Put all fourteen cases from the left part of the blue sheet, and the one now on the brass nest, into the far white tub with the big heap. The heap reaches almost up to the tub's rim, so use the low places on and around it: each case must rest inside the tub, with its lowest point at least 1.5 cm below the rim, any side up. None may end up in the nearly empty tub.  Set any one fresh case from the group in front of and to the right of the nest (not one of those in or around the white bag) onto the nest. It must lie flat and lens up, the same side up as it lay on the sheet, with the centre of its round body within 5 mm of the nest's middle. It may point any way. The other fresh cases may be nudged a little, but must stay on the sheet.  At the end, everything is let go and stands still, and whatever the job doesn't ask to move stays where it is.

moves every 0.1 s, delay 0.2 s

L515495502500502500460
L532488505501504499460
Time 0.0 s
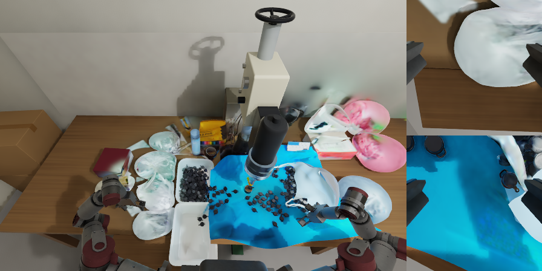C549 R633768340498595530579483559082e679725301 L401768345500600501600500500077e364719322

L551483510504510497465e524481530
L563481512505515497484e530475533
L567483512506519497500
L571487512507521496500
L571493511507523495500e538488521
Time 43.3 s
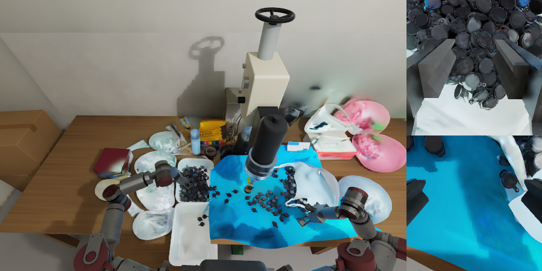C549 R633768340498595530579483559082e679725301 L480771388530593522560499420036e398705342

L561497477500496501500
L562499476501496501500
L562499475501497500500
L561500475501497500500
L561500475500497500500
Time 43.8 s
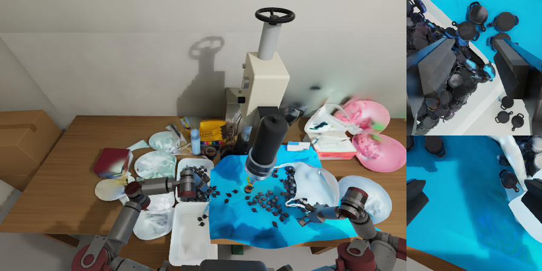C549 R633768340498595530579483559082e679725301 L510770375527593525568500426036e424701342

L550505479
L540511482501500500500
L522515489
L509516495
L502510499
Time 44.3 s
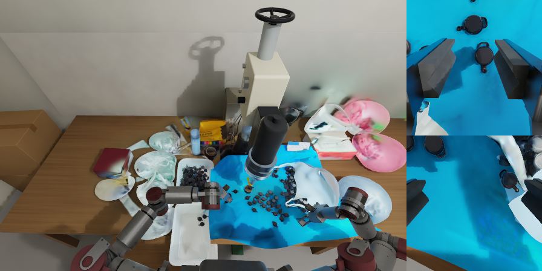C549 R633768340498595530579483559082e679725301 L533774365527593527570500429036e445699335

L500503499
hold
hold
L500506500
L501513499
L501513498
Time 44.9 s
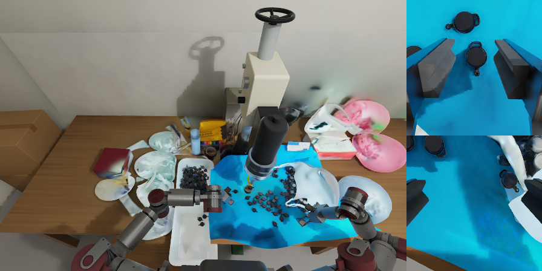C549 R633768340498595530579483559082e679725301 L533778366526593527570500429036e447701333

L500509498
L500506500e499495501
L500504500e500493502
L499500502500499500475
L500500501500499500475
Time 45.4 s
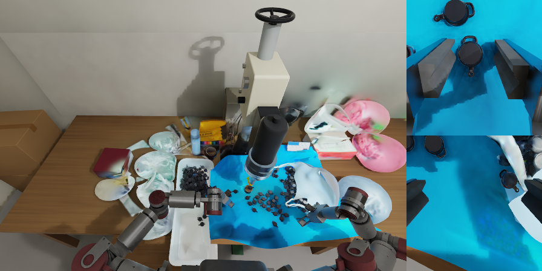C549 R633768340498595530579483559082e679725301 L533782365526593527570500429036e447703333

L500501500500500500485
L500500499500500500490
L500500500500500500490
L500500500500500500490
L497490500
L495480502
L473479509500495500490
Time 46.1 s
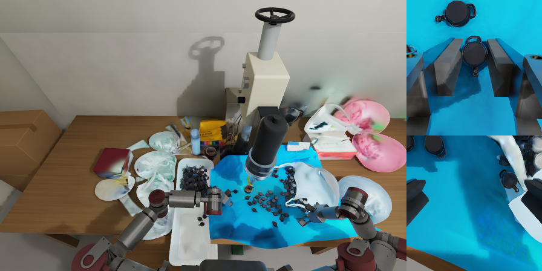C549 R633768340498595530579483559082e679725301 L533781365526593527570500429022e444701335

L451483515500490500490
L438491521500487500490
L433497522500485500490
L431504521500485500490
L432509520500486500490
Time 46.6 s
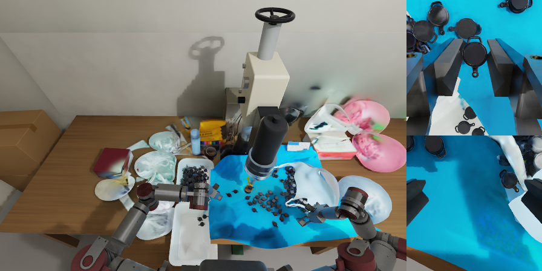C549 R633768340498595530579483559082e679725301 L506773373521593531584499445023e427701341

L449522516500489501490
L465533511500492501490
L483530504500496500490
L494523500
L499516499
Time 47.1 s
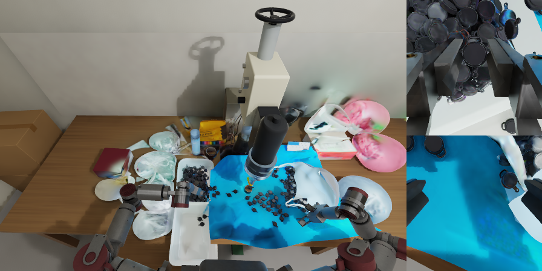C549 R633768340498595530579483559082e679725301 L487784380515593534591500459022e411707343

L499511499
L499505500500499500515
L500501500500500500515
L500500500500500500511
hold
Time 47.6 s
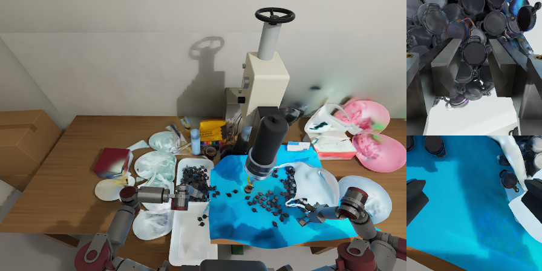C549 R633768340498595530579483559082e679725301 L487789379516593534591500459035e410710342

hold
hold
L501485500500503500500
L501469500500505499500
L515457500502513498500
L528453499503521497500
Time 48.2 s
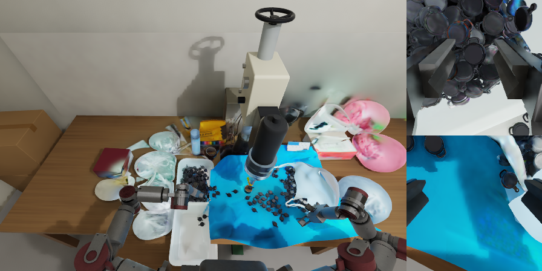C549 R633768340498595530579483559082e679725301 L487783379517593533589499455036e410708342

L541467498503524496500
L549483497503525496500
L552494495503525496500
L552498495502525496500
L555500494502525496500
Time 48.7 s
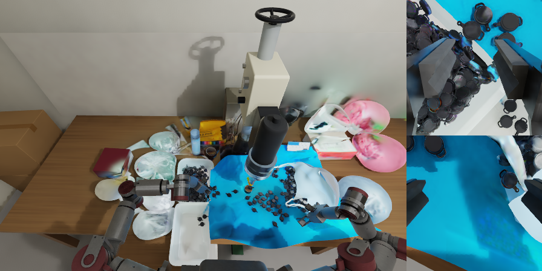C549 R633768340498595530579483559082e679725301 L508769378537589526560499420036e415701344

L560501493502525496500
L554506493501519497500
L546511493500512497500
L527515494500506499500e525510491
L511517496
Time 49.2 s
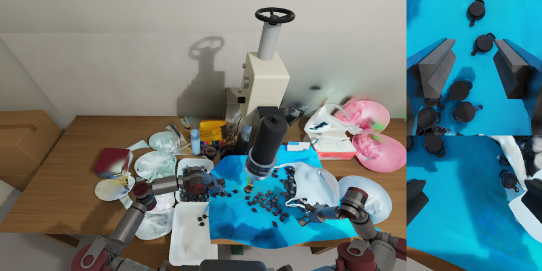C549 R633768340498595530579483559082e679725301 L535771375550586512523500403036e430701341

L504511498
L501503499
hold
hold
L500507501
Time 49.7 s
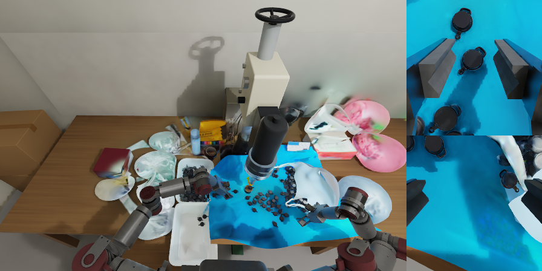C549 R633768340498595530579483559082e679725301 L538776374550586511522499402036e436704338

L500514502
L500513501
L500509500
L500506499
L500504499
L500502500500500499475
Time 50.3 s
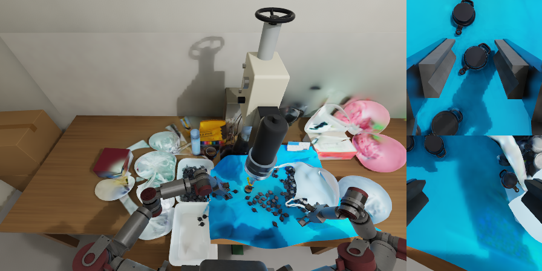C549 R633768340498595530579483559082e679725301 L538781375550586511522500402036e436706338

L500501500500500499476
L500501499500500500485
L499501500500500500490
L500500500500500500490
L500500500500500500490
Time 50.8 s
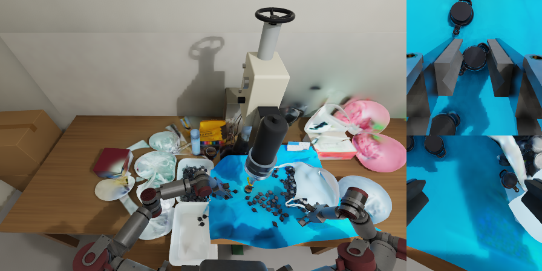C549 R633768340498595530579483559082e679725301 L539781374550586511522500402022e436706338

L498491501
L497482502500499501490
L478480510499496502490
L461481517499494502490
L448489525499491503490
L442496528499489505490
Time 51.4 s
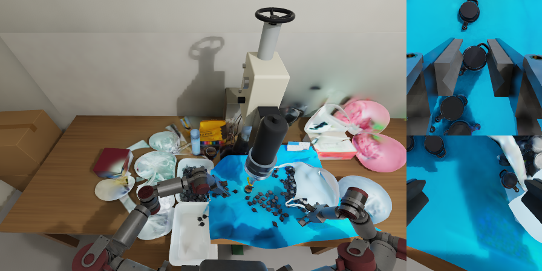C549 R633768340498595530579483559082e679725301 L530775377548587512527499404022e430703340

L439500528498487505490
L440500528498487505490
L442508526498489505490
L445516524498490505490
L463525516499492503490
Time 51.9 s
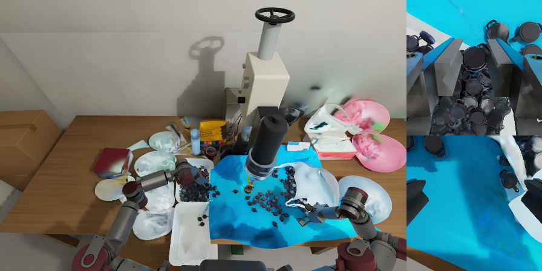C549 R633768340498595530579483559082e679725301 L500775392537591518547499412022e415702344

L480531509500495502490
L491527503
L498520499
L500513499
L499509499
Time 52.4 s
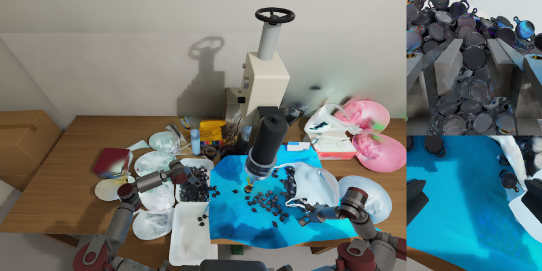C549 R633768340498595530579483559082e679725301 L489787397531593520554500416022e409706343

L500504500500500500515
L500502500499500500515
L500501500499500500511
L501500499
hold
